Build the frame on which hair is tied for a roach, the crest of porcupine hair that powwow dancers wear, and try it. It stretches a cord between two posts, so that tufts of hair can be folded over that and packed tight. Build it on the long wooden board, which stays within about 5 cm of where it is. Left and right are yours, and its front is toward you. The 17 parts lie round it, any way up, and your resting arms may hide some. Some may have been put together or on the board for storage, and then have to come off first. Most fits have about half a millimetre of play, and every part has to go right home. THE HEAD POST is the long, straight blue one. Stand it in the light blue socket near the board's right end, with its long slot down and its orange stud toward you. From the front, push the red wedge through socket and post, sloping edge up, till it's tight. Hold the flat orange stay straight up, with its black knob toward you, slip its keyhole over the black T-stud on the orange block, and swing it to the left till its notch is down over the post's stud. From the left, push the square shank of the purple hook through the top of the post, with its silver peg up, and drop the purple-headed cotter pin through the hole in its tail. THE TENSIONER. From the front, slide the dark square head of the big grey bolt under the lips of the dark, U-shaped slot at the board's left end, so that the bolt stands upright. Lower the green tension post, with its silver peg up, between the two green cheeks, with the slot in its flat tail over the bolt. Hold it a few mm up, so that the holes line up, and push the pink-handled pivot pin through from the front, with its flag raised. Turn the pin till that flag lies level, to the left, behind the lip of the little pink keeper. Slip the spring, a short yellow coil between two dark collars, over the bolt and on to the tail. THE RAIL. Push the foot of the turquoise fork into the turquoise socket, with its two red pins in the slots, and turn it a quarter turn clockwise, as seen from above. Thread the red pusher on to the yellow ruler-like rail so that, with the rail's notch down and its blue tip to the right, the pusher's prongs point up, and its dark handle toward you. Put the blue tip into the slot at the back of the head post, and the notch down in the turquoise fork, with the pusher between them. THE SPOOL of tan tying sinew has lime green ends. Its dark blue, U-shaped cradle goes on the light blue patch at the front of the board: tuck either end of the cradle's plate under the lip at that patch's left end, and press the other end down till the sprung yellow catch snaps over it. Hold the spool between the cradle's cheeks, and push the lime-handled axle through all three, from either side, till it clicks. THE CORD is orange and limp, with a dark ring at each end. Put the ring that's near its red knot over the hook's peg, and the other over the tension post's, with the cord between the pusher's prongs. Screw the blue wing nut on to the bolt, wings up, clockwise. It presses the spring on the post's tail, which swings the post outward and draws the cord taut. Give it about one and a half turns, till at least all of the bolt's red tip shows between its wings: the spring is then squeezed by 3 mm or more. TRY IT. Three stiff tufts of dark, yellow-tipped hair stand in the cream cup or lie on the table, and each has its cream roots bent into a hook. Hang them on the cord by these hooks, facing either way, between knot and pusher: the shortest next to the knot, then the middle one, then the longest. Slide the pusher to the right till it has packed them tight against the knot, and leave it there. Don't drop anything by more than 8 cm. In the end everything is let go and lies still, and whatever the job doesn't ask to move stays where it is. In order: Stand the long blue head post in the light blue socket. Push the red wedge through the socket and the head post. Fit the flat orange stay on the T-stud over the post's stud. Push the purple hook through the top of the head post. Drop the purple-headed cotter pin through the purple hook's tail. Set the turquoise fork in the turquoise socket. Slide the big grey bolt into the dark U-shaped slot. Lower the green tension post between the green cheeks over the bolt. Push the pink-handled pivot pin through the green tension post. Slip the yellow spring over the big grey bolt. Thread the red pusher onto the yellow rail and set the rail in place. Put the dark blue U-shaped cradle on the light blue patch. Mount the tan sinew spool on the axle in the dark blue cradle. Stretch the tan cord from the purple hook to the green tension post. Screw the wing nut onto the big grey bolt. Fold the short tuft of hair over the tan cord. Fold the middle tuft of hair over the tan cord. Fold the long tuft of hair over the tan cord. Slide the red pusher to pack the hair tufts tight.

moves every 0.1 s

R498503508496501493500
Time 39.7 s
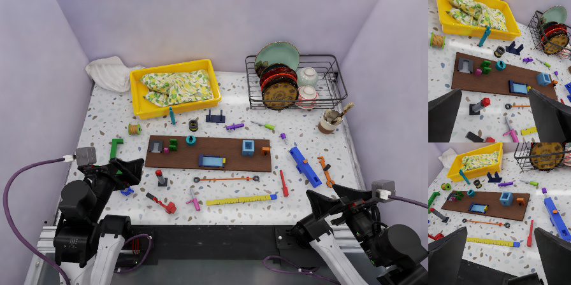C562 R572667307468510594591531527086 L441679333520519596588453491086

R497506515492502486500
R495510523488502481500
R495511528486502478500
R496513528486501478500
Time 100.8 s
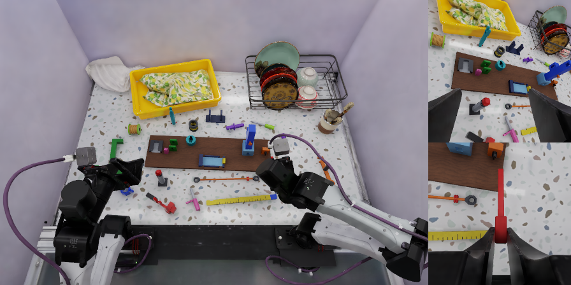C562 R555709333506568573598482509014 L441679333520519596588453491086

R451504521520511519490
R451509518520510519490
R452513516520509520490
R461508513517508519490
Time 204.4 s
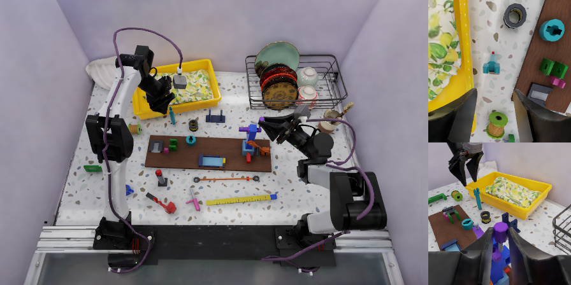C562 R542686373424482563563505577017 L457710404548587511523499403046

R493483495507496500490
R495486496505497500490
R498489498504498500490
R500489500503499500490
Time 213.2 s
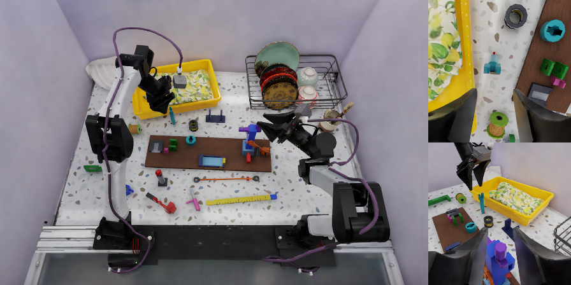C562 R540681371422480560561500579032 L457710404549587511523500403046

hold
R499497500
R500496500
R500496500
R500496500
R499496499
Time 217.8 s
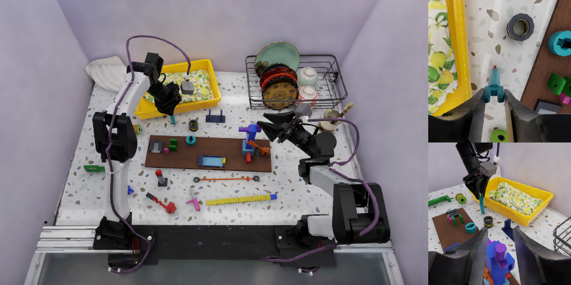C562 R541681371423480560561500579032 L462720406548587511522500403023

L500498501501500500487
L500498501501500500486
L500498501501500500486
hold
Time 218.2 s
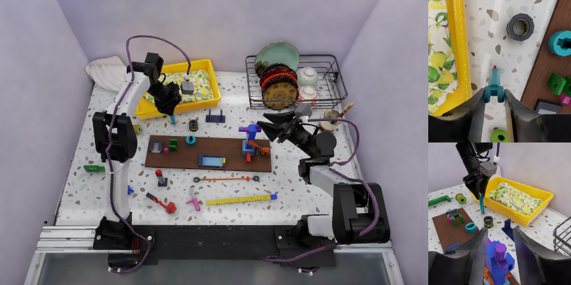C562 R541681371423480560561500579032 L462720406548587511522500403024

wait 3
R507505499494501499500 L499488496498497501490
R514510497487504497500 L499477492496495502490
R523508492484506496500 L501473492495488504490
R528506487483507494500 L504471494496481505490
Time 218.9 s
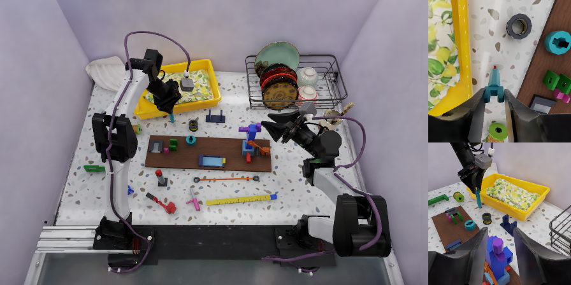C562 R545679370425484565565504576032 L462715405546588512527500404024

R529509481484507493500 L508478491495476505490
R528515478483507492500 L509480488495473506490
R526522474482506492500 L510474488498471505490
R526524471482506492500 L510469487500470504490
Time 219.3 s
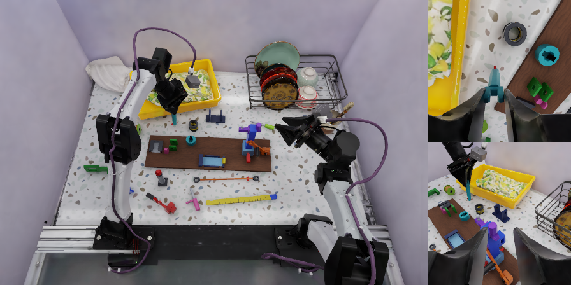C562 R555675363432494573573504568032 L466712402537592516546497411024

R525525469483505491500 L510468486501469503490
R523525467484505491500 L510471487502469502490
R520526465485504491500 L510475488502468502490
R519526463485504492500 L510478488502468501490
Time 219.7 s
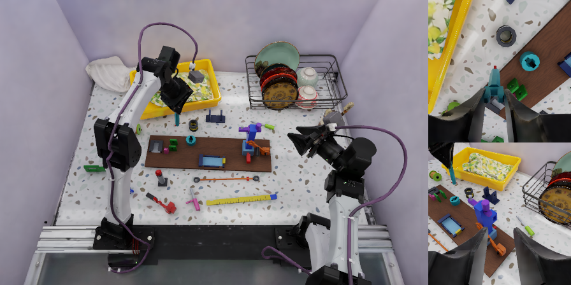C562 R564676355440506580580501560032 L470706397529593524566498425024

R518526463486504493500 L510478488504468501490
R516523462487504494500 L510478488505468500490
R513522462488504496500 L509478488506468499490
R510519462489503498500 L509478490508469498490
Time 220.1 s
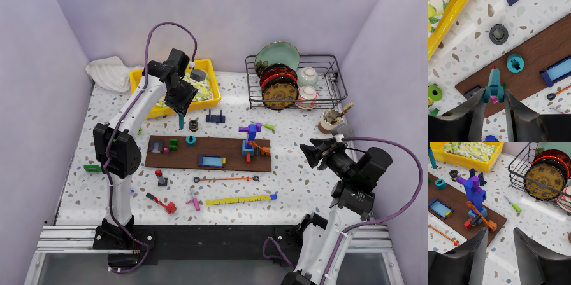C562 R572678346452516586587495549032 L474702391520593531583500444024

R509517466491506500500 L508481492509469498490
R509514469493508502500 L508484493509469498490
R500512477495504503500 L508488496510469497490
R492509485497499505500 L508491498511469496490
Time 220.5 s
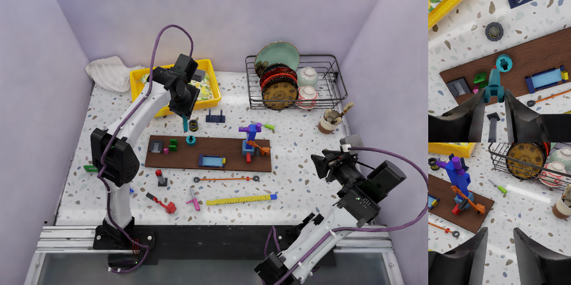C562 R580680338466523591593494536032 L478700386512591538594502465024

R485508491498494505500 L506496499512470495490
R486505494499494506500 L507498501513471494490
R488504496499495505500 L506502503512476494490
R490503497500495505500 L506503506511480495490
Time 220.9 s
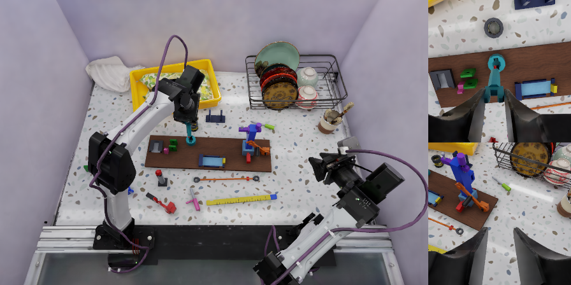C562 R578681337465523591593495537032 L480703382506590544599501484024

R492502498500496505500 L504500509510485496490
R493502499500497504500 L501499509508490497490
R497503500499498503500 L499498508507493498490
R499503500 L497498506506496499490
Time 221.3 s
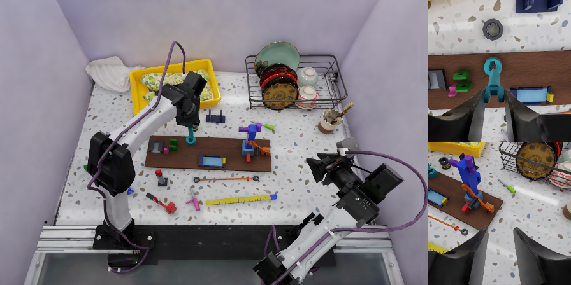C562 R576681337461522590591497541032 L482707382504588547600500493024

R500503500 L497497505505497500490
R500503500 L497497504505497501490
R501502500 L497498504504497501490
L496498504504498501490
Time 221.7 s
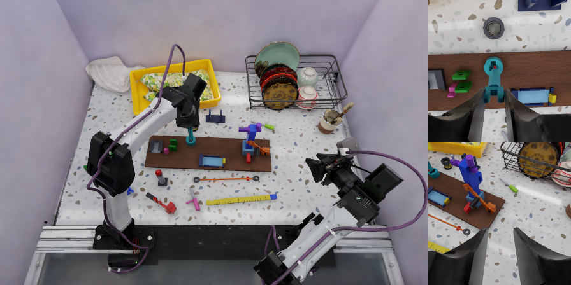C562 R576682337460522589591499541032 L481709382503589546600500493024

L497496504504498500490
L498494505505498500490
L498492505505498500490
L498491505505498500490
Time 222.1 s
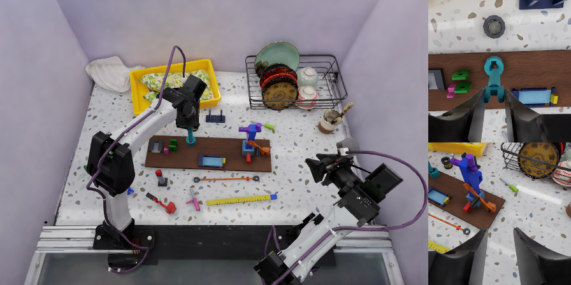C562 R576682337460522589591499541032 L481710382503589546600500493024

L498490505505498500490
L498491505505498500490
L498494504503498500490
L499498502
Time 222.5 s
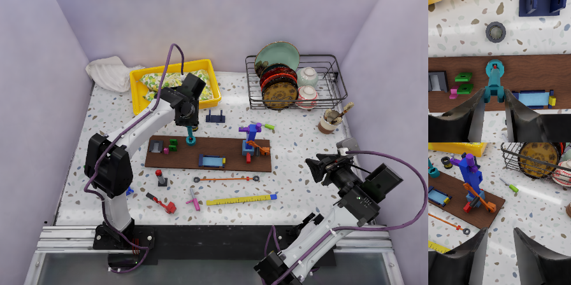C562 R576682336460522589591499541032 L481708383503587550600500494024

hold
L500502500
L500502500
L501502500
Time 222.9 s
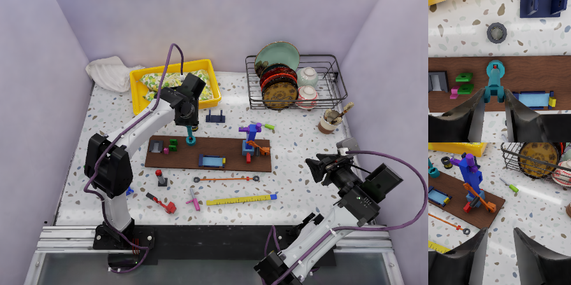C562 R576682337460522589591499541032 L480708383502586550600500495024

L501502500
L501502500
L501502500
L500502500
L500502500
L500504500498500500490
L499506500497499499490
L498507500497499499490
L499508501
L500510500
L500511500
L500513499
L500515499
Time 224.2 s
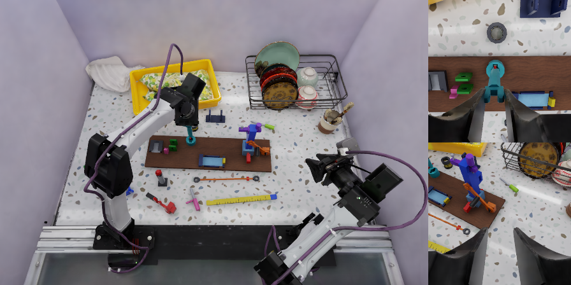C562 R576682337460522589591499541032 L480708383502586550600500496024

L500515499
L500514499
L501511500
L500510500
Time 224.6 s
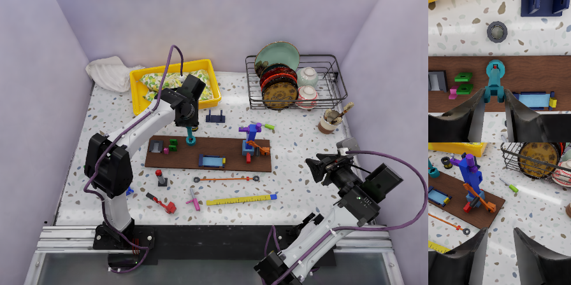C562 R576682337460522589591499541032 L480709383502587550600500496024

L500510500
L500510500
L500509500
L500508500
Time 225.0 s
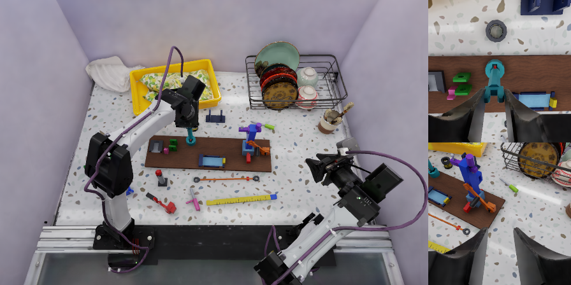C562 R576682337460522589591499541032 L480711382503587549600499495024

L500505500
hold
hold
hold
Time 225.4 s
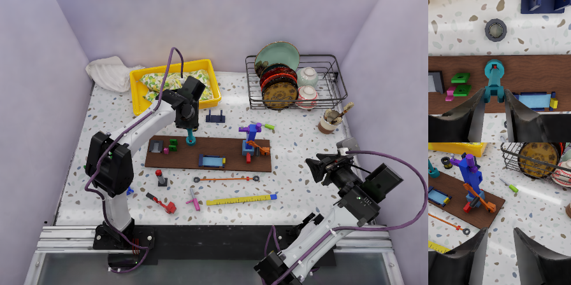C562 R576682337460522589591499541032 L481712382503588548600499495024

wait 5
L500500500
L500501500
L500503500
L500504500
L500503500
L500503500
L501501500
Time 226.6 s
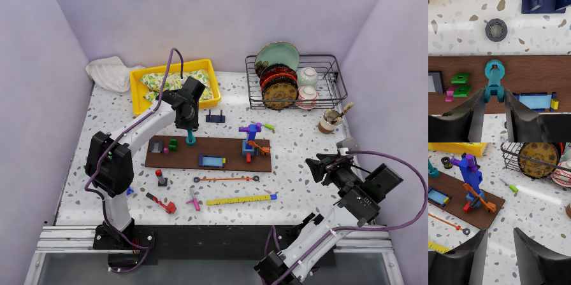C562 R576682337460522589591499541032 L480712382503588548600499496024

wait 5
L501504501
L502507502501500500490
L502510502
L501510502
L501509502
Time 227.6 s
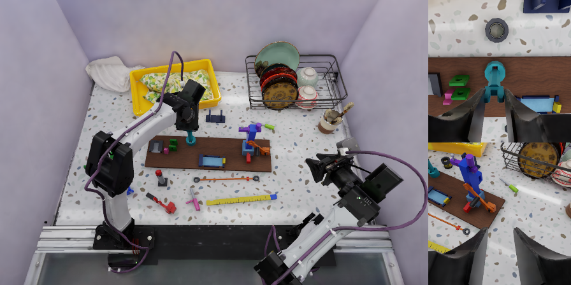C562 R576682337460522589591499541032 L480715383503588548600499496024

L501507502
L501507501
L500507500
L500505500
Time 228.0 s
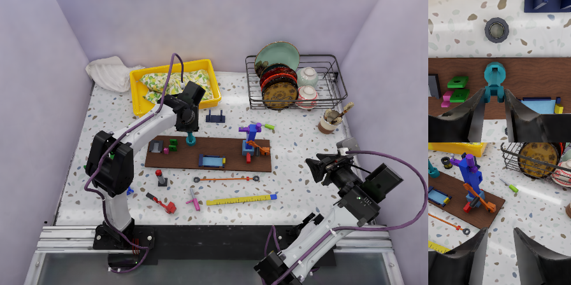C562 R576682337460522589591499541032 L480717382503587548600499496024

L500505500
L500505500
L500505500
L500505500
L500505500
L500505500
L500505500
L500505500
L500505500
L500505500
L500505500
L500505500
L502505500499508501490
L504504500499516501490
L505504500499523501490
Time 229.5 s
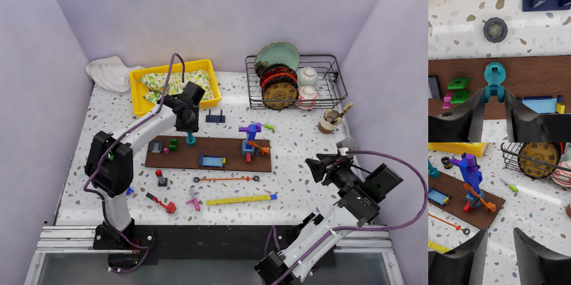C562 R576682337460522589591499541032 L480717382505587548600500490024

L504504500499526501490
L504504499499527500490
L503504498499528500490
L503504498499528500490
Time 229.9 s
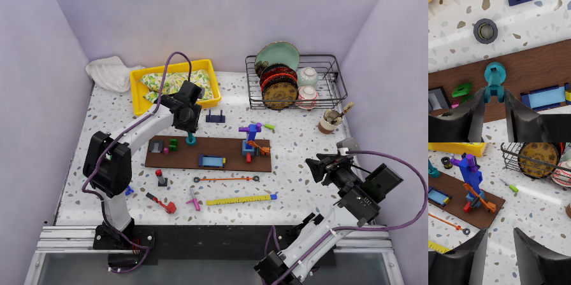C562 R576682337460522589591499541032 L481717383513588546596500472024

L503504498499528500490
L503504497499528500490
L502504496499528500490
L502504496499528500490
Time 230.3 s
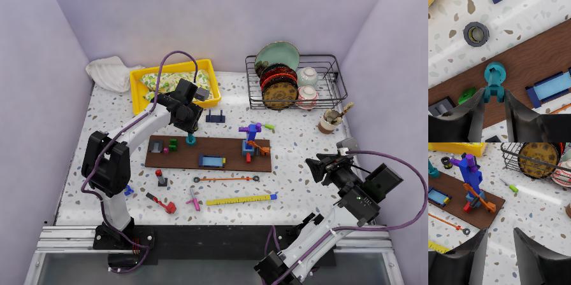C562 R576682337460522589591499541032 L481717383524588541586499449024

L502504496499529500490
L501504495499529500490
L501504495499529500490
L501504495499528501490
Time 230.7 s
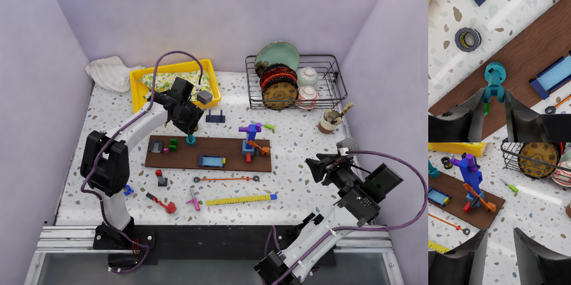C562 R576682337460522589591499541032 L481717382533588535575499433024

L501504494499528501490
L501504494498528501490
L500504494498529501490
L500504494497529501490
